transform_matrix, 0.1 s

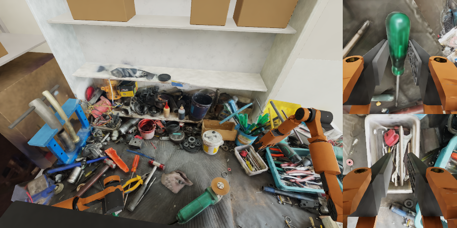R 610 -385 139, 19 7 -98, 36 -93 0, 20. L 261 313 22, -1 24 -97, -74 65 16, 25. Base. Head 8 44. Camera 55 10 874, 72 10 -69, 14 -99 0
right matrix: 0.913 0.363 0.188 0.610 0.356 -0.932 0.072 -0.385 0.201 0.001 -0.980 0.139; gripper: 0.020
left matrix: -0.675 -0.738 -0.006 0.261 -0.718 0.655 0.236 0.313 -0.170 0.163 -0.972 0.022; gripper: 0.025
base: 0.000 0.000 0.000
head: 0.138 0.768

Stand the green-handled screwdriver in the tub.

right matrix: 0.912 0.364 0.188 0.610 0.356 -0.932 0.072 -0.385 0.201 0.001 -0.980 0.139; gripper: 0.021
left gripper: 0.000
head: 0.137 0.766
